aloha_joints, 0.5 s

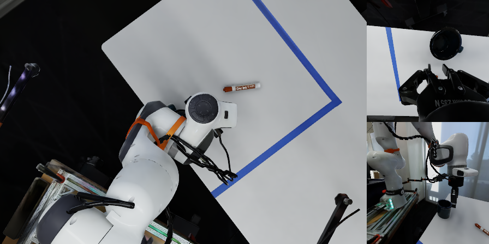R joints -3 -1 -4 -153 -5 155 15, 430 -60 129, 6 -3 -100, 33 94 -1, 41. Camera 264 -68 1533, 9 4 -100, 49 -87 1
[-0.060, -0.024, -0.078, -2.671, -0.080, 2.709, 0.260, 0.47]

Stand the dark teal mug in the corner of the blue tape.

[-0.060, -0.132, -0.090, -2.761, -0.054, 2.646, 0.089, 0.47]
